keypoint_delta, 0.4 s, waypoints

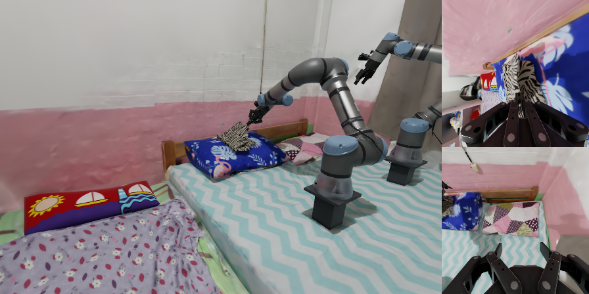R 928 66 1566, -23 89 40, 86 -1 51, 87. L 196 334 1540, -70 70 -14, 64 70 32, 9. Camera 612, 0 31 95, 100 0 0

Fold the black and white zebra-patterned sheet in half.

L517530509493494497504507503
